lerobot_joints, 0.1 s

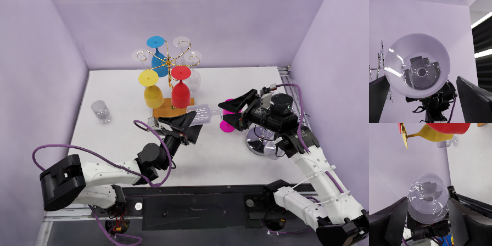R joints 20 49 55 -24 -25 79, 232 -108 336, 67 69 -28, -15 -24 -96, 56. L joints -66 71 26 61 -35 -91, 214 -9 313, 84 -49 23, -11 27 96, 90. Camera -204 25 954, 53 0 -84, -2 -100 -2
{"right_j1.pos": 19.7, "right_j2.pos": 49.4, "right_j3.pos": 55.0, "right_j4.pos": -24.4, "right_j5.pos": -24.7, "right_j6.pos": 79.1, "right_grip.pos": 62, "left_j1.pos": -65.7, "left_j2.pos": 70.8, "left_j3.pos": 26.1, "left_j4.pos": 60.7, "left_j5.pos": -34.5, "left_j6.pos": -91.4, "left_grip.pos": 100}

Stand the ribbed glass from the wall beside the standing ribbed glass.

{"right_j1.pos": 19.4, "right_j2.pos": 49.4, "right_j3.pos": 55.0, "right_j4.pos": -24.7, "right_j5.pos": -24.5, "right_j6.pos": 78.9, "right_grip.pos": 17, "left_j1.pos": -63.4, "left_j2.pos": 72.2, "left_j3.pos": 27.5, "left_j4.pos": 59.4, "left_j5.pos": -33.1, "left_j6.pos": -92.1, "left_grip.pos": 100}
